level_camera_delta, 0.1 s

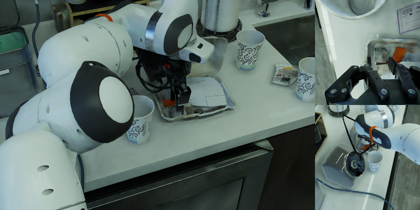R 58 800 886, 1 100 -4, -29 4 96, 42. Camera 859, 0 68 74, 100 0 0

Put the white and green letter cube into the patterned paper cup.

R497514506504502502501
